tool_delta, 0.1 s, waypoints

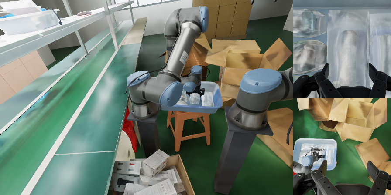R 548 109 819, 12 87 48, 96 1 -26, 87. L 306 763 989, 7 96 26, 97 0 -26, 81. Camera 543, -8 58 81, 99 14 0

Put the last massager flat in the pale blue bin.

R500500500500500500501 L492500527501499499460
